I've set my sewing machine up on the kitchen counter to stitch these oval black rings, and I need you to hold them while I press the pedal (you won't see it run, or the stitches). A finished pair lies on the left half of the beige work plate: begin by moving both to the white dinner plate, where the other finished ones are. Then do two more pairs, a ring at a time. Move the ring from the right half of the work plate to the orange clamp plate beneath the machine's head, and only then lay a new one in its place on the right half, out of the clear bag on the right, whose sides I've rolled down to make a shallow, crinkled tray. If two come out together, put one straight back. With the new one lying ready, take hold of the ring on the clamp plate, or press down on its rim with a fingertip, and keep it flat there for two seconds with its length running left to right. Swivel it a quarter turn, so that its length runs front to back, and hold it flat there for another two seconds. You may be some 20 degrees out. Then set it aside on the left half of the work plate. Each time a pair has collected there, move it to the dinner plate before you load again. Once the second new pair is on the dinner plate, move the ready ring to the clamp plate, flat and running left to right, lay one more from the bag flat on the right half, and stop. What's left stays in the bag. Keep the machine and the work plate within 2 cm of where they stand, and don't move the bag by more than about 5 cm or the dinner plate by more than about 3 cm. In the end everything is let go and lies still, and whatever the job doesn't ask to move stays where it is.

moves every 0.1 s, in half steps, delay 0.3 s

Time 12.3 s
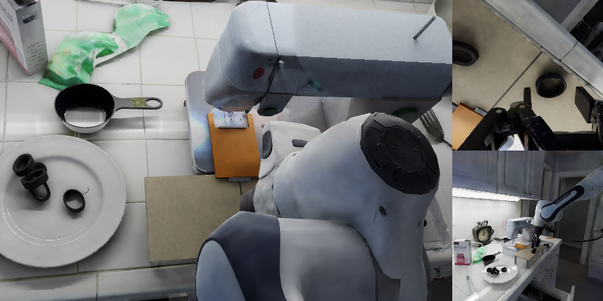C560 R541654296488599510433499426053e563537184

hold
hold
R497502503
R497502503
hold
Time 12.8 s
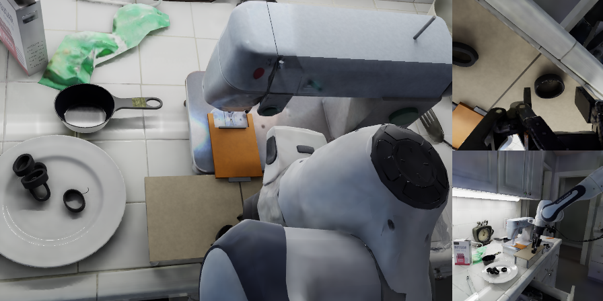C560 R541654296487598511434500425053e563536183

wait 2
R498514506500504500500
R497526507500510500500
R497534507498510499500
R497538507498508499500
R497530507498508499500
R495520506498506499500
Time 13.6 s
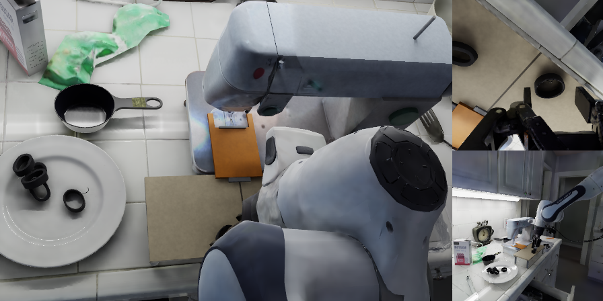C560 R541655296486598512433500426053e563536183

R496512505498506499500
R496508505
R496506505
R496506505
R496506505501504498460
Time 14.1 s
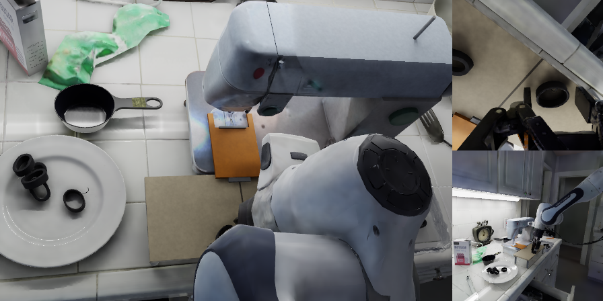C560 R541659296487598511432499426053e563537185

R496506505501502498460
R499504504500502497460
R503502503500500497461
R503500503500500497467
R503500503500498497468
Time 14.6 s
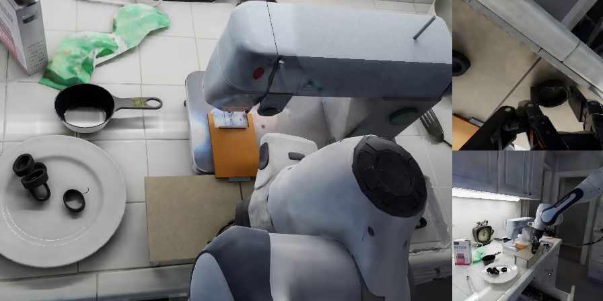C560 R541659296487598512431499428039e563538186

R503500503498498499468
R503500503
R503500503
R503500503
hold
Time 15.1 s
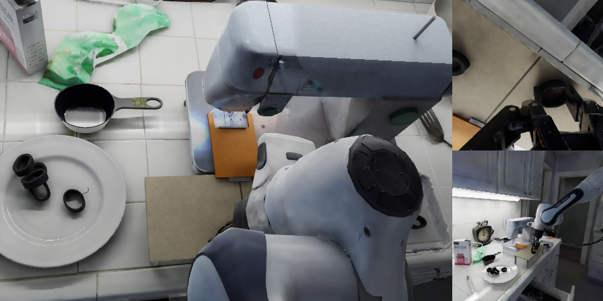C560 R540659296487598512431500428032e563538186

hold
hold
hold
hold
hold
hold
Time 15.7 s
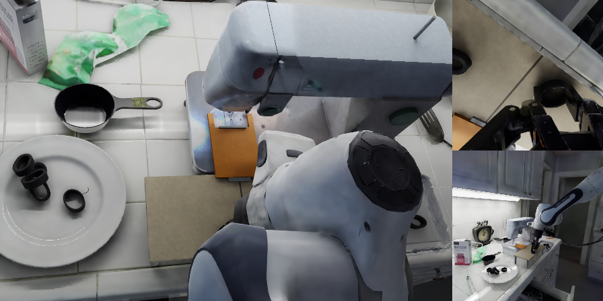C560 R541659297487599511431499428032e563538186

R501480498
R501460498
R488450498502506501490
R471442497503512500490
R421450496502530501490
R376460495500546500490
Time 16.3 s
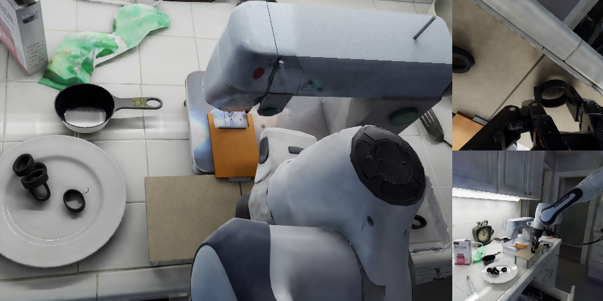C560 R541659297488599511431499428032e563538186

R336472496500558500490
R318480500500566500490
R314488507500570500490
R318494515500570500490
R329518521499572502490
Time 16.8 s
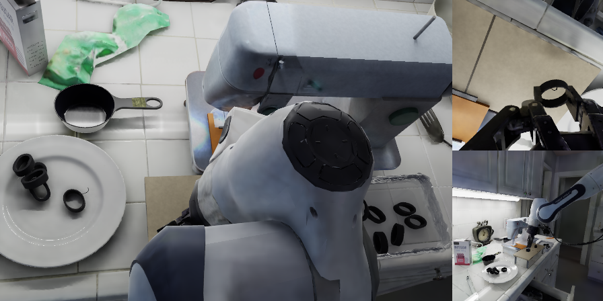C560 R527651298490599514419500441032e559537184

R333538525499572502490
R370578524500568500490
R402610523500564500490
R437608521500550500490
R460590521502538501490
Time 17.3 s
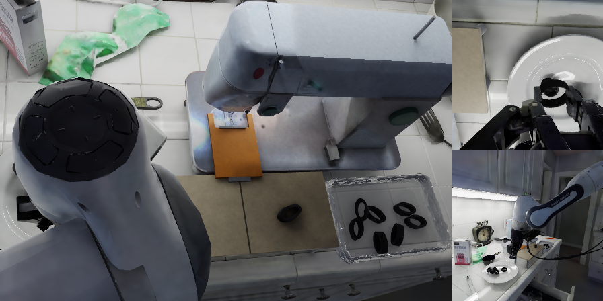C560 R489652298497599517401500484032e545544190

R472556521503524503490
R478530518505514504490
R482510513505508504490
R485502509505506504490
R488500506505506504490
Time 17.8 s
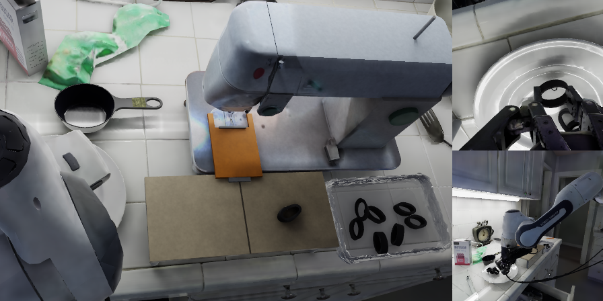C560 R480671300503599515400502509032e534555197

R489502504505504504490
R487504503503504503490
R487504503503504503490
R487504503502504504514
R489502501502504504510
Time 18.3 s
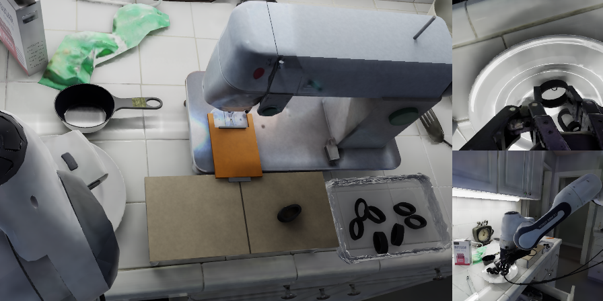C560 R479672301503599516401502510032e533557198

R489500501503504505510
R489498501503504505500
R489498501503504505500
R491500498
R493502497
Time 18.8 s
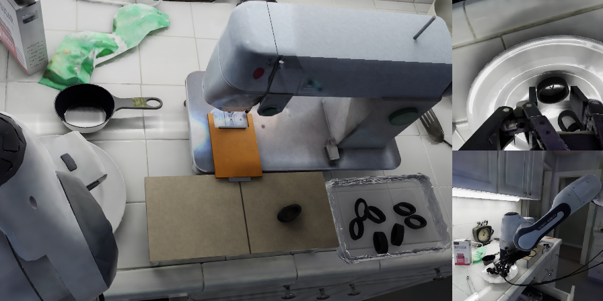C560 R479673301504599516401502510042e533557199

R495502493
R498502493
R501500493
R501500493
R499498494
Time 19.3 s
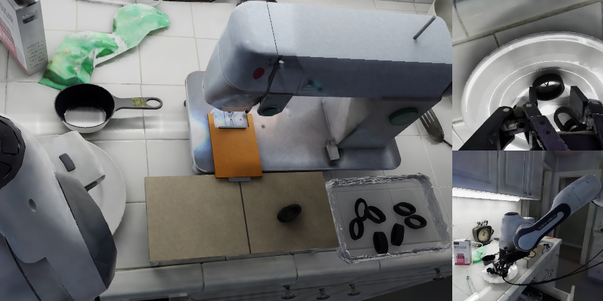C560 R478673302502598517401500512042e533557199

R501498496
R501496496
R503496497
R501496498
R501496498
R501496498
R503496497
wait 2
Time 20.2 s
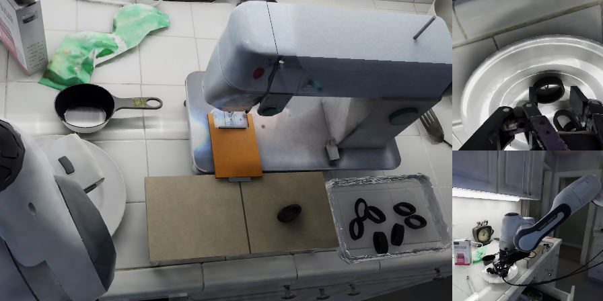C560 R477673301502598517401500512042e533557199

hold
hold
hold
hold
R499480502
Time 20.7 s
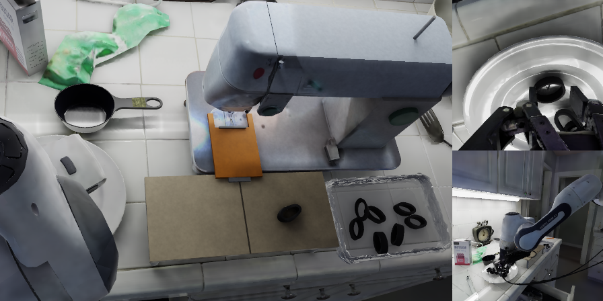C560 R478673301502599517401499512042e533556198

R499460502
R507444501501496498512
R517434498501494498512
R542410498507488498509
R568390498510482498500
R614402499515476497500
R648420501518472497500
R675456500520470498500
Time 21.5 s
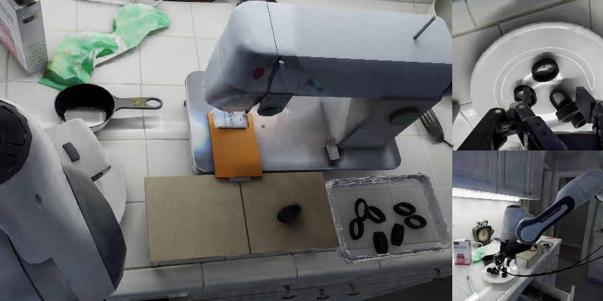C560 R479662303499598520401497510054e536552195

R688484500521470496500
R687500497522470498500
R680504496521470499500
R675502497521468499500
R671496499521468499500
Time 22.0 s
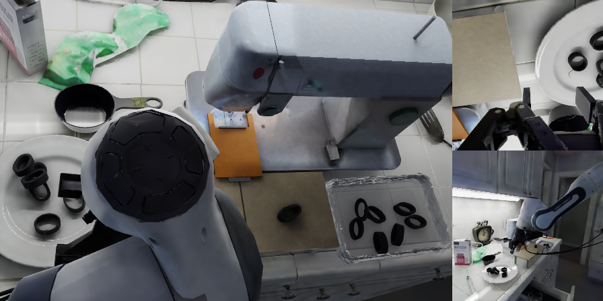C560 R506650306495595531400496495054e550540186

R666494501521468499500
R666492505523468500500
R651494507521470499500
R641494511520472498500
R606498511517478498500
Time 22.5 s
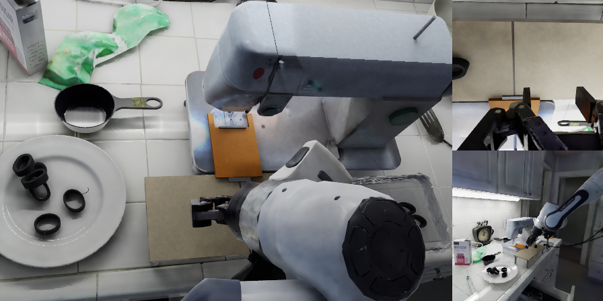C560 R541651307488590542402496479054e562535182

R574502513513482497500
R534508515510488498500
R507514516507490498500
R495512516504492498500
R493510518504494498500
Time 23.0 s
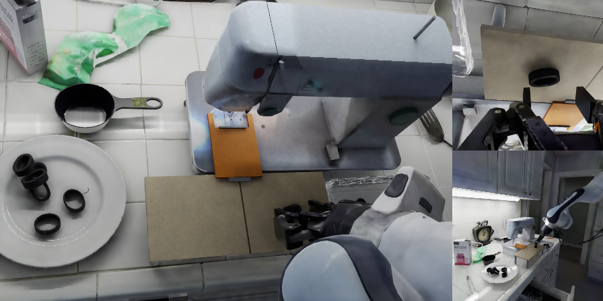C560 R566651306482586548405498467054e570535180

R498506519
R499504520
R502504520
R502502520
R501502518
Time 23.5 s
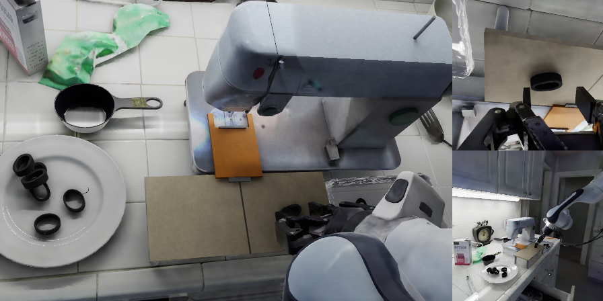C560 R566653306481585548406499465054e571535181

R501500518
R500500516
R498498512
R499500507
R499498502
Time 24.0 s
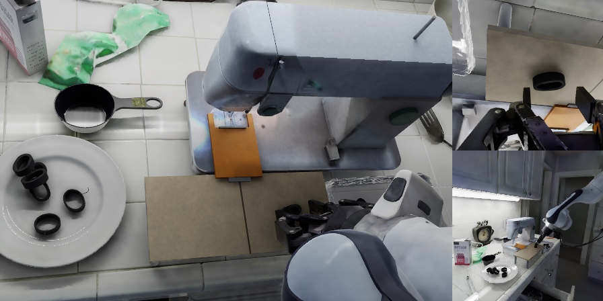C560 R566653307481585549407500464054e571536182

hold
hold
hold
hold
hold
